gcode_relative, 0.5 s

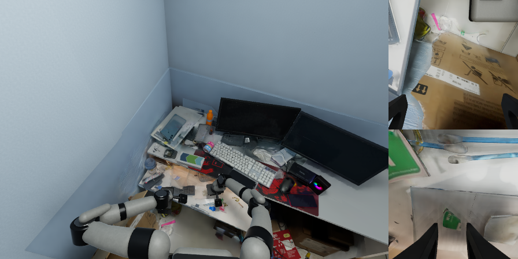R 467 -93 20, 14 3 -99, -21 98 0, 26. L 308 180 201, 1 1 -100, -100 -1 -1, 89. Camera -56 48 1259, 65 1 -76, 5 -100 3

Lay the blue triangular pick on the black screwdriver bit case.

T1 G91 G1 X-47.0 Y-9.4 Z35.7 A-0.3 B2.0 C-3.4 S27.1
T2 G91 G1 X0.0 Y0.0 Z0.0 A0.0 B0.0 C0.0 S89.5
